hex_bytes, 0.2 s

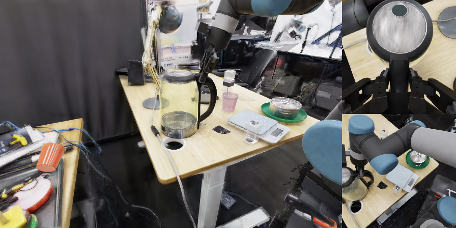R 109 171 588, -33 94 1, 3 0 100, 32. Camera 394, -1 48 88, 100 2 0

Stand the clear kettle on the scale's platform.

801806800800800800FF6
